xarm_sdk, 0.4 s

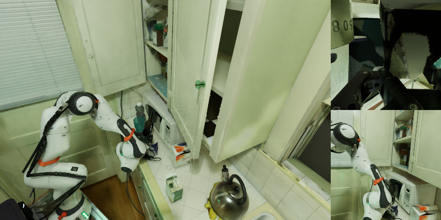R 601 31 109, 92 38 -3, -38 92 0, 53. Camera -77 -654 1006, 64 49 -59, 61 -79 1
arm.set_servo_cartesian([601.3, 31.4, 109.2, 170.5, 88.3, -167.2])
arm.set_gripper_position(504)

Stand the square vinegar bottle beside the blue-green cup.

arm.set_servo_cartesian([599.3, 26.9, 111.7, 180.0, 88.5, -158.6])
arm.set_gripper_position(205)
